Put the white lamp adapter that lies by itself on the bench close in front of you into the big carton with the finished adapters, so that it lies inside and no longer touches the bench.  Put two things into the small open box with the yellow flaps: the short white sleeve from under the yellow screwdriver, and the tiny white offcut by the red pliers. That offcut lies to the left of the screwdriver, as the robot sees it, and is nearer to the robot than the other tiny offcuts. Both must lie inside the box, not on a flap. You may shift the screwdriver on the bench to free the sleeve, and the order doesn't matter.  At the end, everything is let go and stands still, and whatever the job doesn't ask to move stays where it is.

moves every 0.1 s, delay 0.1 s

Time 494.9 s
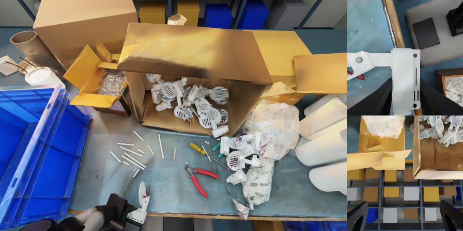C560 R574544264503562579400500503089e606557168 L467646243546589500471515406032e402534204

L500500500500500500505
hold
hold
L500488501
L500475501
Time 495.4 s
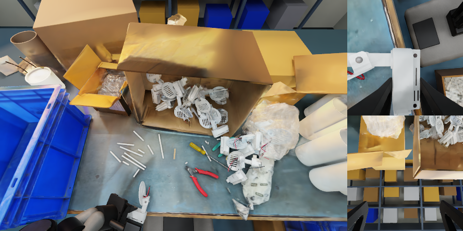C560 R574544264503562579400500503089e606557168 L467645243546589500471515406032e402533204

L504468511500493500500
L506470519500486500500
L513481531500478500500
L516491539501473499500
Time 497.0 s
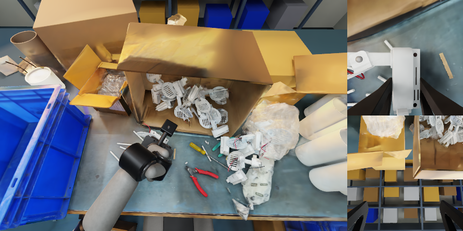C560 R574544264503562579400500503089e606557168 L487637300504589545589518457032e446594214

L521503551501483497500
L516503544502492497500
L506501534502497499500
L501500525
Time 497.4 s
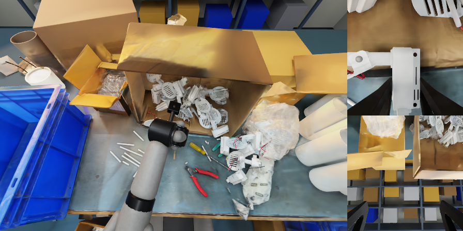C560 R574544264503562579400500503089e606557168 L493640317495590544596516478032e470595224

L502499515e510496506
L501496509e509500500
L503497504
L502498502
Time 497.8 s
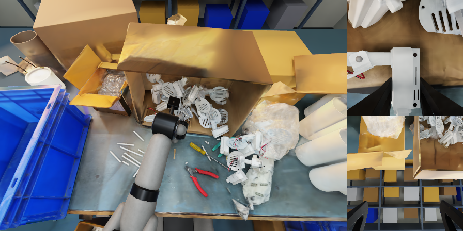C560 R574544264503562579400500503089e606557168 L493641322495589544596517478032e473593227

L501497503
L501497503
L501497502
L501498502
L500499502
hold
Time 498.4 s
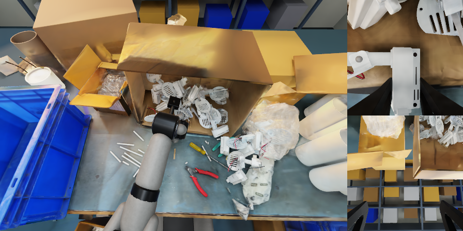C560 R574544264503562579400500503089e606557168 L493640322495589545596516478032e473593227

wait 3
L500500502
L499501504
L499501505
L499501505e508500500
L500500505e510500499
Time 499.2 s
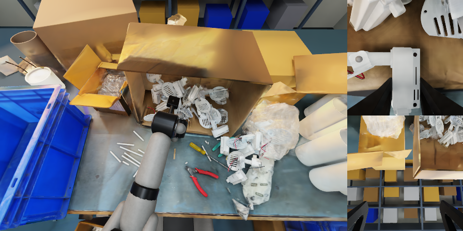C560 R574544264503562579400500503089e606557168 L493641323495589545596517479032e473592228

L502501504
L501503503
L498503503
L498500505
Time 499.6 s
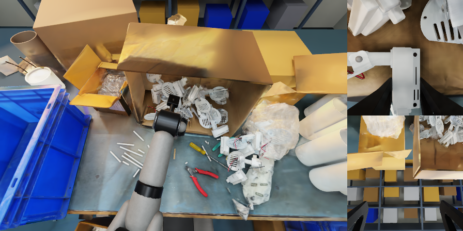C560 R574544264503562579400500503089e606557168 L493641325495589545596516479032e476592229

L500500506
L499501506e507498502
L499500505e507499501
L501501505
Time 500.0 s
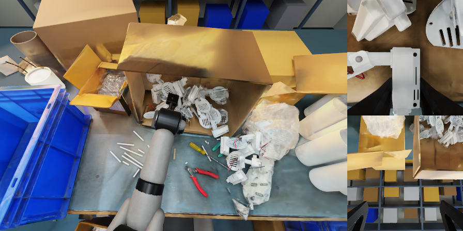C560 R574544264503562579400500503089e606557168 L492641327495589545596516479032e477591230

L501504504
L499503504
L500500505501500500500
L501501504
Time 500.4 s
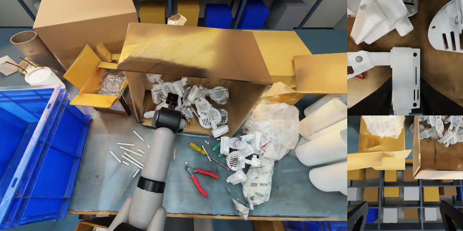C560 R574544264503562579400500503089e606557168 L492643328495589545596516479032e478590231

L500503503
L499504502
L499502502
L499504501
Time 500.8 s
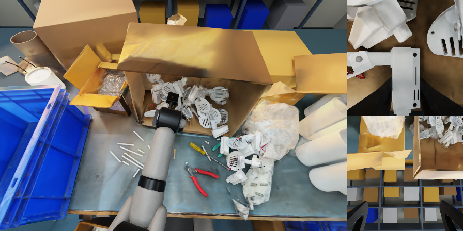C560 R574544264503562579400500503089e606557168 L493643329496589546597516479032e478590231

L500500500
L500500500
hold
hold
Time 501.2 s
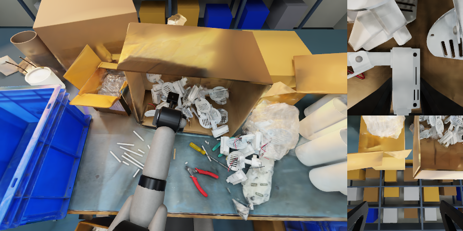C560 R574544264503562579400500503089e606557168 L493643330496589546597516479032e478589231

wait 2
L499500500500500500516
L499500500500500500516
L500500500500500500511
hold
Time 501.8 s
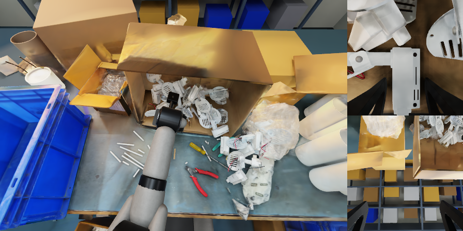C560 R574544264503562579400500503089e606557168 L493643330495589546596516479047e478589231

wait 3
L500490494
L501480489
L502475475500508501500
L502478462498516503500
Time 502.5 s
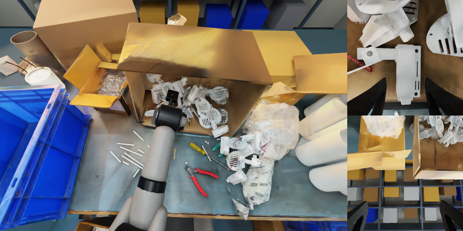C560 R574544264503562579400500503089e606557168 L493637328496588547596516478047e476590230

L499491454495524506500
L498496457495528508500
L500496466496530508500
L500496474497531508500
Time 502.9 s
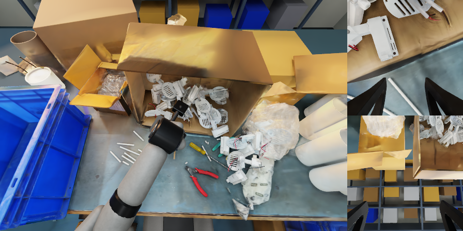C560 R574544264503562579400500503089e606557168 L496632311507591542582519446047e455590226

L502498479497531508500
L504498482497531508500
L506498485497531508500
L506500487497530508500
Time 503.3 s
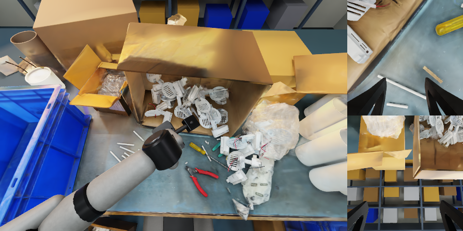C560 R574544264503562579400500503089e606557168 L500631302515594532548522415047e437575233

L504502488497530508500
L505502488496530507500
L505501490497530507500
L505501491497530508500
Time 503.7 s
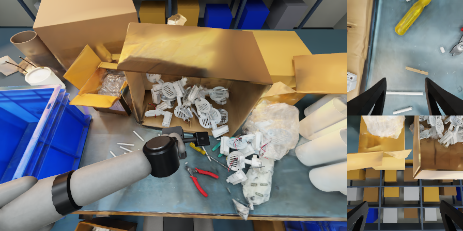C560 R574544264503562579400500503089e606557168 L505632295518596519505519402047e432557240

L506503489497530508500
L508503489497530507500
L512502487496531506500
L512503486496531507500
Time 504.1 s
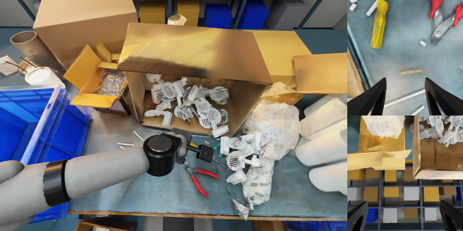C560 R574544264503562579400500503089e606557168 L507633291514599508461513409047e433547244

L509506487497529507500
L510508487496528506500
L508513488496523505500
L506516490497519504500
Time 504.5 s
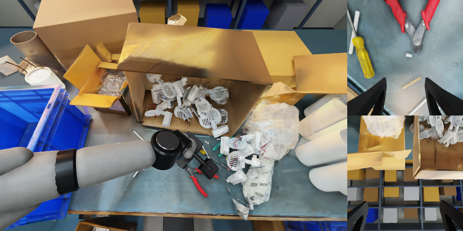C560 R574544264503562579400500503089e606557168 L512635286507600499428504431047e438543248

L503519491498511503500
L501520494499505502500
L500514495
L500508494
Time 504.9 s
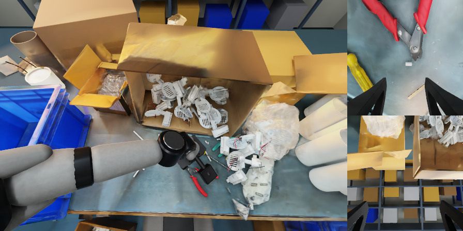C560 R574544264503562579400500503089e606557168 L513640286503600497419500441047e442545249

L500503495
L500502497
L499502497
L499503496
L499503497
L500502498
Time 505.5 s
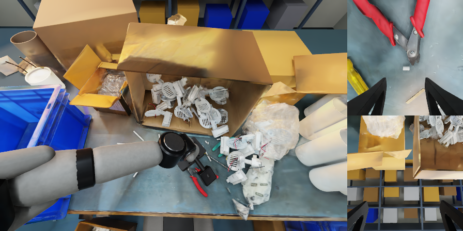C560 R574544264503562579400500503089e606557168 L512642284502600496419500442047e442545249

hold
hold
L500502500500501500494
L500504500500502500494
L500505500500503500489
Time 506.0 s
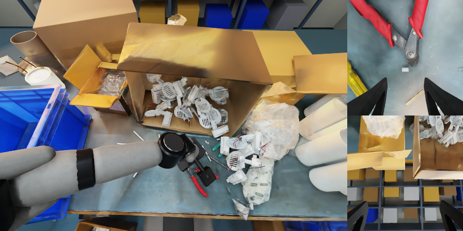C560 R574544264503562579400500503089e606557168 L512642284502600496418500443043e442546249

L501505499499503499489
L501504500499502499489
L501504501500501500492
L502503502501502500500
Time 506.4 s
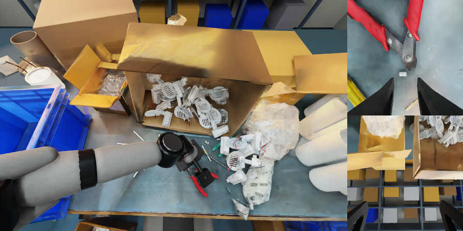C560 R574544264503562579400500503089e606557168 L512645284502600495416499445027e442547249

L503503502
L501503501
L501503500
L501503500
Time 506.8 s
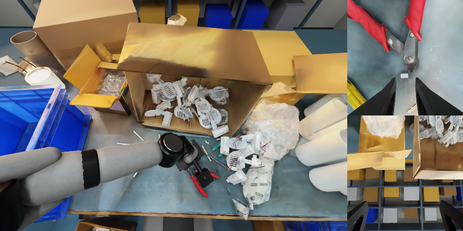C560 R574544264503562579400500503089e606557168 L512646284502600496415499447024e443547249

L501504501
L501504501
L502504500
L502504500
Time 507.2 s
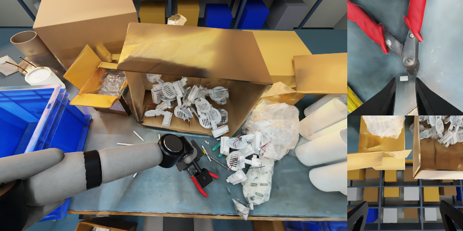C560 R574544264503562579400500503089e606557168 L512648284502600496415499447024e444548249

L502502500
L501503501
L500500500
hold
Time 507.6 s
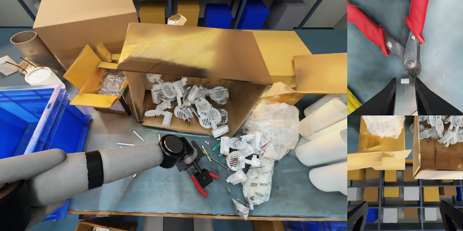C560 R574544264503562579400500503089e606557168 L512648284502600496415500447023e444549249

L500499500
L500498499
L499497499
L500498500
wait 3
L500500501500500500495
L501503501500500500495
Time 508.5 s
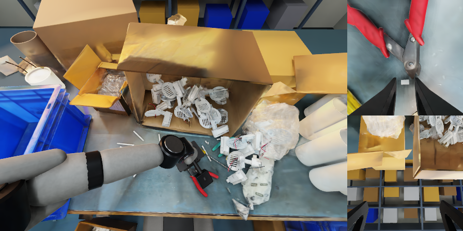C560 R574544264503562579400500503089e606557168 L513648284502600496415500447022e444549249

L500502501500500500494
L499501501500500500494
L499501501500500500494
L500501501500500500495
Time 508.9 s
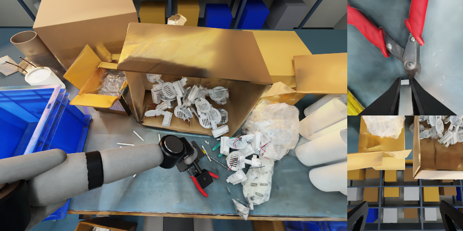C560 R574544264503562579400500503089e606557168 L512648284502600496415500447013e444549249

L499501501500500500495
L498501501500500500495
L499501501500500500495
L500501500500500500495
